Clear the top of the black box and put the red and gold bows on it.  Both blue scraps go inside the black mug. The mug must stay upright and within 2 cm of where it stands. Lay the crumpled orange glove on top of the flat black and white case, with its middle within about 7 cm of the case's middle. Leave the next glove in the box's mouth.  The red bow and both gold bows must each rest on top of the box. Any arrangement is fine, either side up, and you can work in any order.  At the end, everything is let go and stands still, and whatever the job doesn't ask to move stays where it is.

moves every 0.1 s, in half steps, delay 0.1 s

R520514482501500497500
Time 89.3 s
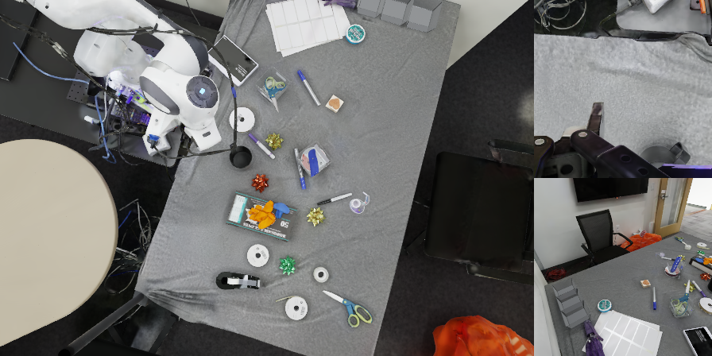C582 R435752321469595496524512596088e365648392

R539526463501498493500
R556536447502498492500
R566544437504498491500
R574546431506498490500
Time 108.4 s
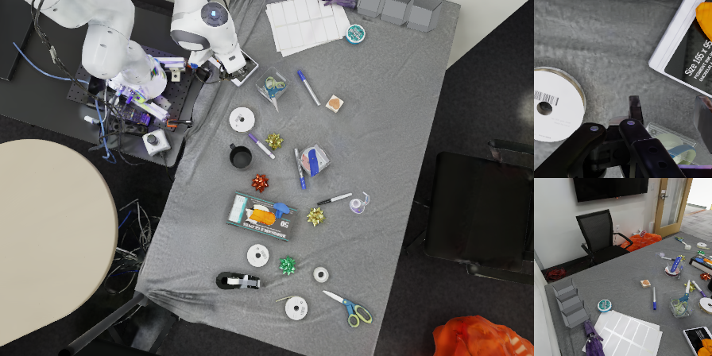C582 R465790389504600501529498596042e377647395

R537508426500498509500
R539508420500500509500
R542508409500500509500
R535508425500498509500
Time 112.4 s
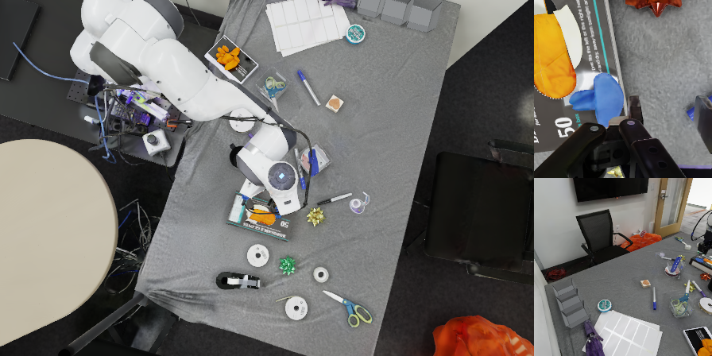C582 R508790281502600499546500589042e426671353

R532526428504500507500
R527530440504500507500
R524532451505498504500
R520530457
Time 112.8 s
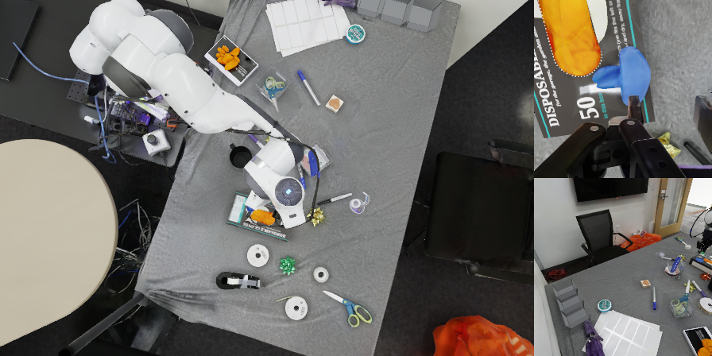C582 R512791272502600499547500588042e430678349

R517528464
R514524467503498505500
R512522471
R513520473
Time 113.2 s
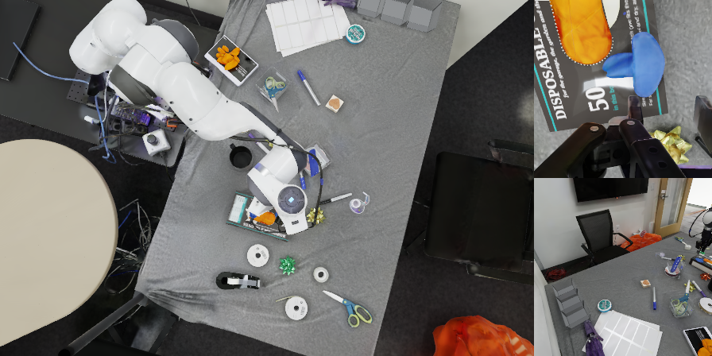C582 R514794268502600499548500588042e432682346

R510520472
R508518477
R504518482
R502516487
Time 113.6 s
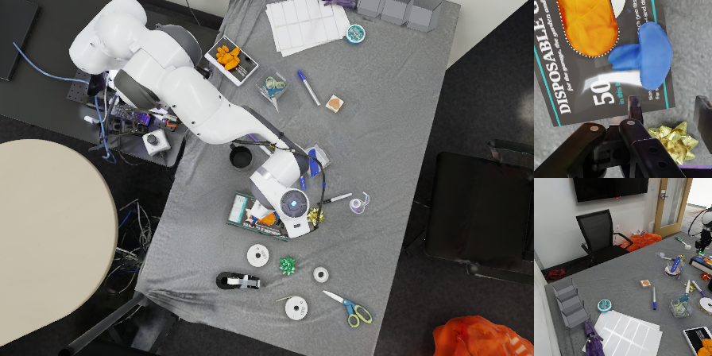C582 R515794266502600499548500588042e433685345

R502514490
R500512491
R500512491
R502510490
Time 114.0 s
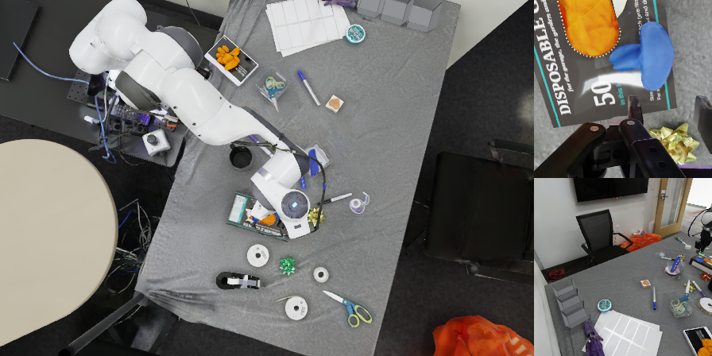C582 R515795266501600500548500588042e433686344

R503506489
R505502493
R504498495
R502496499
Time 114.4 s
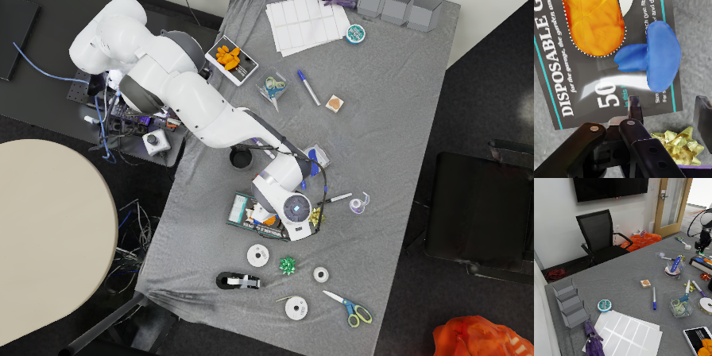C582 R515797265500600501547500588042e434688343

R499496503
R497498504
R497498504
R497498504
R497498504
R497498504
R497498504
R497498504
R498522505
R497542506
R498550505
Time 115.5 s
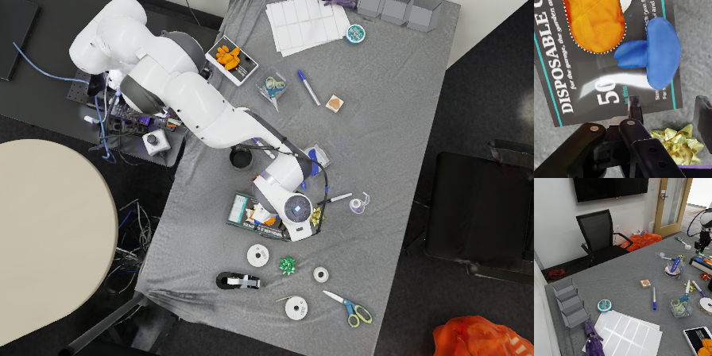C582 R515797265499600501547500588042e435689343

R501556502
R505552497
R508548494
R510540493
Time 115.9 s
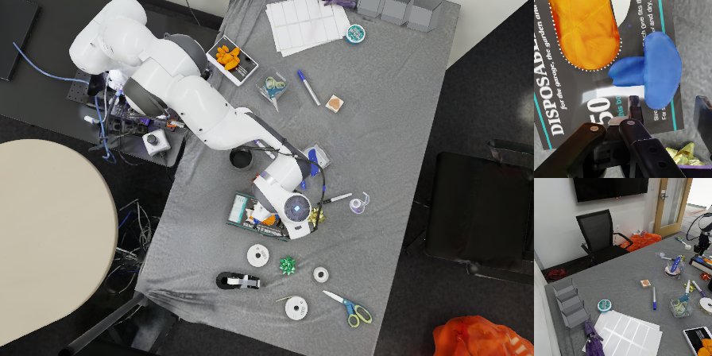C582 R514803266498600502547499588042e436691342

R510530493497502495500
R510526493497502495500
R510524493495502496500
R510526493495502496500
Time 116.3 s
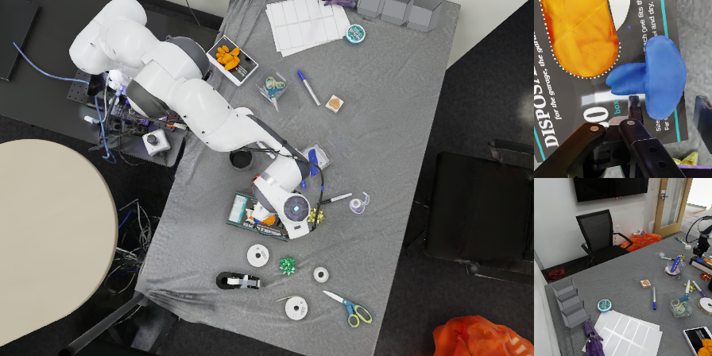C582 R514807266498600502547499588042e436693342

R510530493
R510528493
R510522493
R510516493
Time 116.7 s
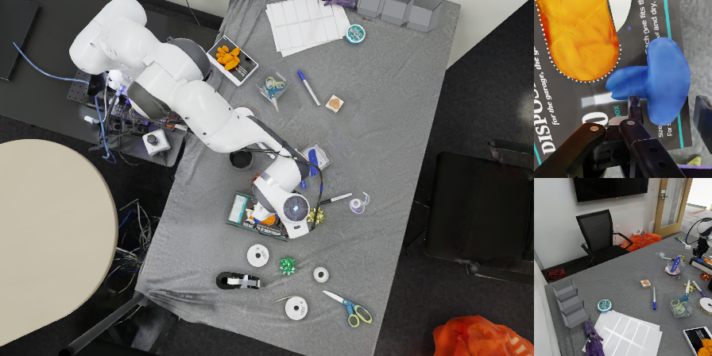C582 R514810266498600502547499588042e437694342

R511510492
R511508492
R508508494
R505508497
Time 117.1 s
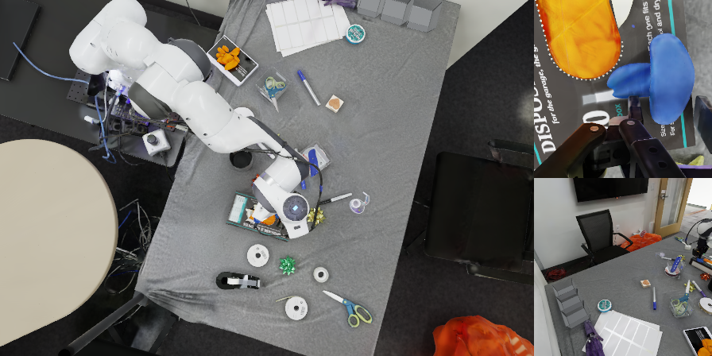C582 R515810266499600501547500588042e437694341

R504506500
hold
hold
hold
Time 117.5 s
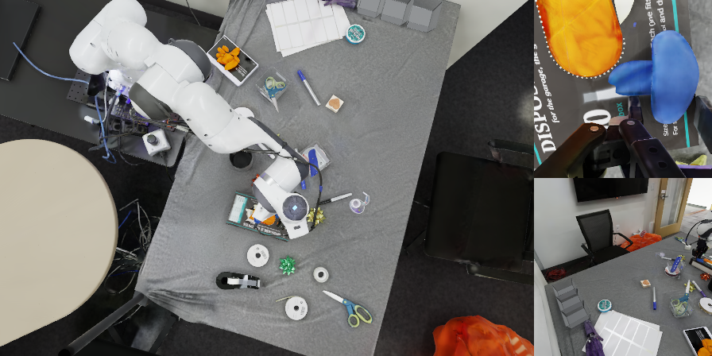C582 R515811265500600500547500588042e437695341

R503500501500500500460
R501500502500500500460
R497500499500500500461
R495502498501500502472
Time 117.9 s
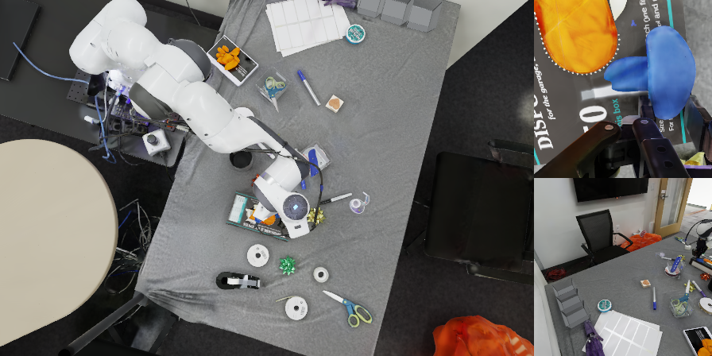C582 R516811266500600500547500588026e437695341

R495502498501500502477
R496502500501500502479
R496502500501500502479
R496502500501500502479
R496502500
R496502500
R496502500
R496502500
R496502500
R496502500
R496502500
R496502500
R496502500
R497502499
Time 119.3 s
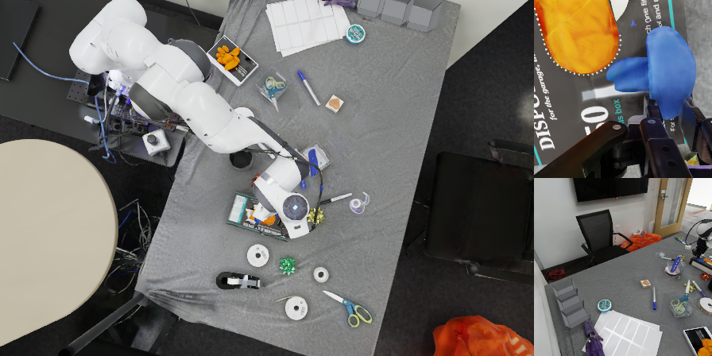C582 R516811265500600500548500588021e437695341

hold
hold
hold
hold
R499462498500498500490
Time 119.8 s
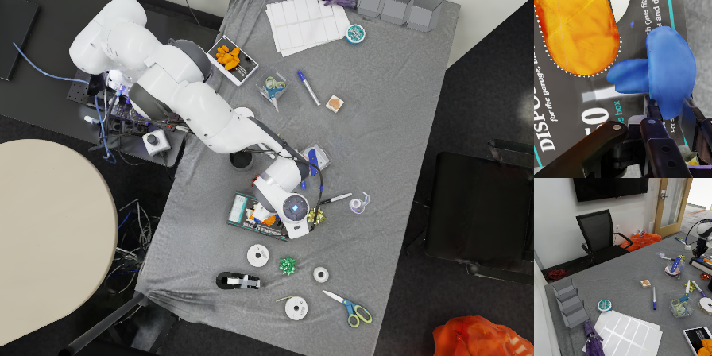C582 R515811266500600501548500588020e437695341

R499422498
R497394504502484490490
R500370509500470479490
R487366527501456472490
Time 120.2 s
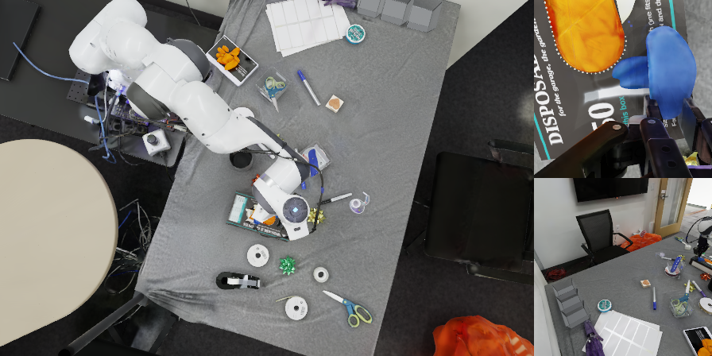C582 R515806265500600502546498589020e435692341

R471374547504450469490
R456394571504450466490
R448412585503450462490
R438434597501450463490
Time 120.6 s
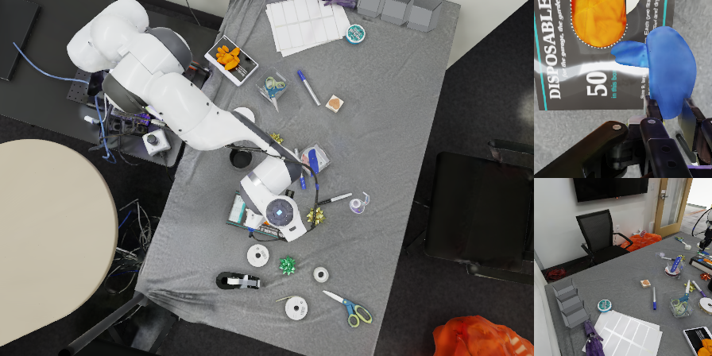C582 R512792267511599506525491596020e426681342

R432448602499450464490
R427460605499450464490
R426466603496450463490
R424470600496452463490
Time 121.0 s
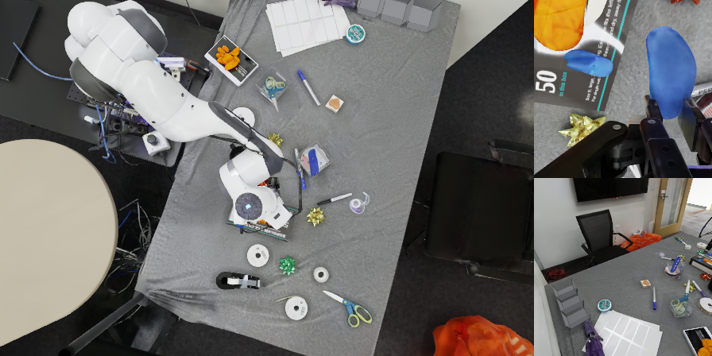C582 R505787280525596516500484599020e415669345

R422472596495452464490
R420474593493454465490
R421476590491454466490
R421478590491454466490
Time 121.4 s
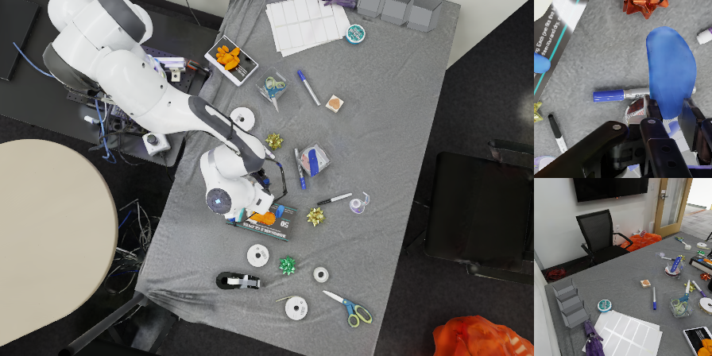C582 R496786292536590526473483595020e406662349

R420480593493454465490
R438480570494468476490
R441480563493470479490
R447480558493472479490
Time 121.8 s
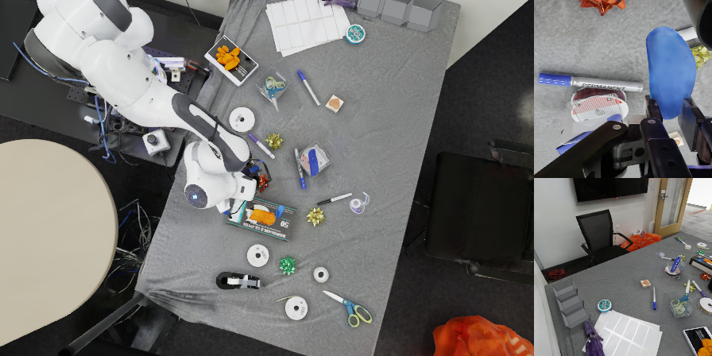C582 R487786303542584535453487587020e401658353

R451480560493472479490
R458482545493480483490
R462484539494484485490
R467484536492486486490
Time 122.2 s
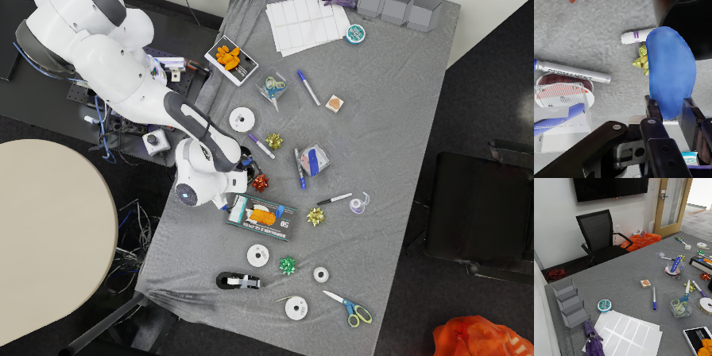C582 R482785309543580541441491580020e398656355

R469486535492486486490
R471486531493488488490
R472486529494490489490
R473486526494492489490
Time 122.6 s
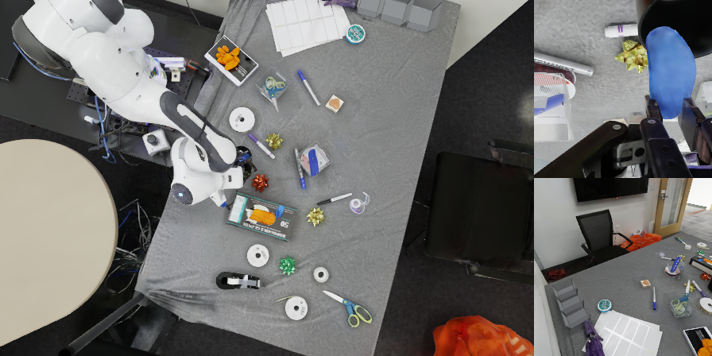C582 R480785313544578544435494576020e397656356

R475486525494492489490
R475486525494492489490
R478486519493496490490
R482486514492498493490
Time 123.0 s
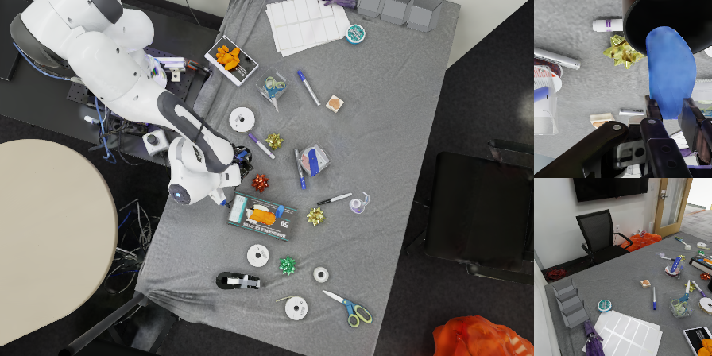C582 R478785315544576547431495572020e397655357

R485486510492500493490
R487486509493500495490
R487486509493502495490
R487488509493502495490
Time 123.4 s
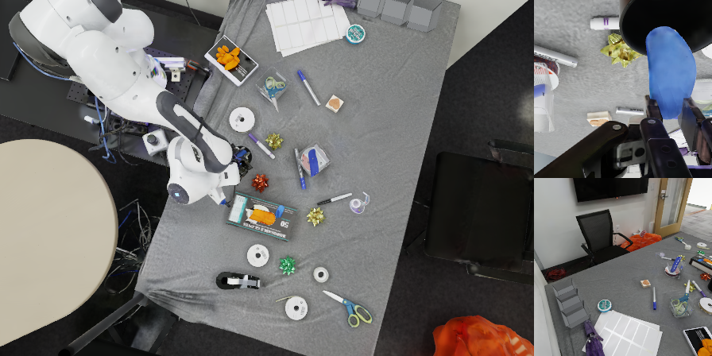C582 R477785316544576547430496572020e396655358

R488490507494502497490
R488492504495502498490
R493496499
R498500496
